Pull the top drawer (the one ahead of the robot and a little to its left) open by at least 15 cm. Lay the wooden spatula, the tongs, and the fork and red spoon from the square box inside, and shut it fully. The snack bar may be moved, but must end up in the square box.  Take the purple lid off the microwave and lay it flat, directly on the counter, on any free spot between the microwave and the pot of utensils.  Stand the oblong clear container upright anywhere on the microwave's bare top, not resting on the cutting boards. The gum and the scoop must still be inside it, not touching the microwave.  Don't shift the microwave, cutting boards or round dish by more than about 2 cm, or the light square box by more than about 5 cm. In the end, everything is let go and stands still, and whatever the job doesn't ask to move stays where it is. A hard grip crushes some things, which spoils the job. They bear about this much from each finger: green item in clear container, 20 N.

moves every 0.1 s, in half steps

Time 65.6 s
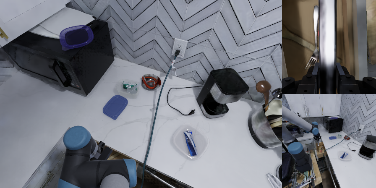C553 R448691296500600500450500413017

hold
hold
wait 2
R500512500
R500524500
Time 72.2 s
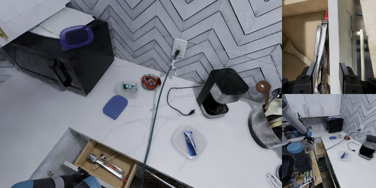C553 R437699274542588525460542418027

R472464458515500479500
R487484483508500492500
hold
hold
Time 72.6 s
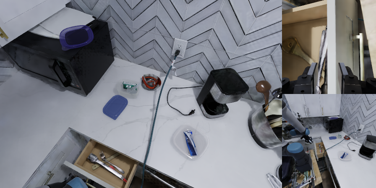C553 R435695271547583529463548421026

hold
hold
R499512498
R499524496
R499534496
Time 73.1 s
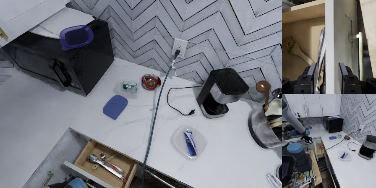C553 R435698270547583529463549421026

R499534496
R499536496
R501536496
R501536496
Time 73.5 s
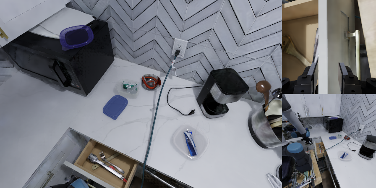C553 R434704270547583529463549421026

R501534496
R501522496
R501524496
R501526496
